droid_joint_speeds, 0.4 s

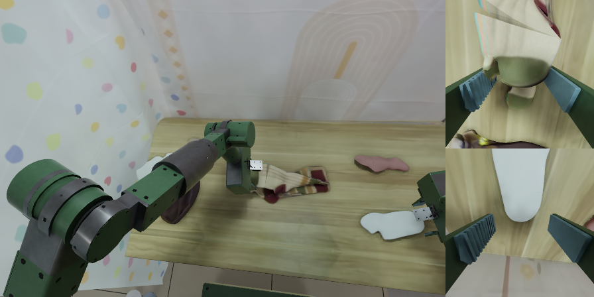R joints 48 92 -78 -109 -25 -32 110, 407 -403 68, 2 -12 -99, 98 21 0, 71. L joints 146 -113 -98 -71 153 45 79, 495 49 52, 3 -27 -96, -100 -8 0, 66. Camera 221 16 817, 42 15 -89, 11 -99 -12

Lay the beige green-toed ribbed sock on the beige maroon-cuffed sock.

[0.00, 0.00, 0.00, 0.00, 0.00, 0.00, 0.00, 0.18, 0.03, -0.05, 0.11, -0.01, -0.06, 0.00, 0.06, 0.28]
